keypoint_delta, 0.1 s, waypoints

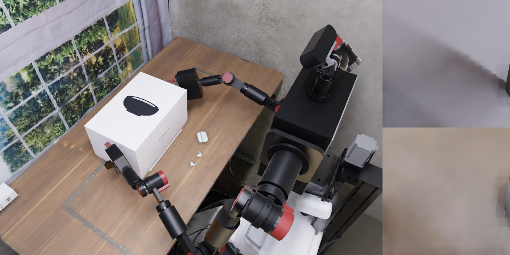R -112 1029 1113, -95 31 9, 30 94 -16, 63. L -320 1032 751, -53 32 78, -31 -93 17, 62. Camera 1190, 0 76 65, 100 0 0

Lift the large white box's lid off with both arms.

R488498497502503495498494495 L511498497493502492490494496
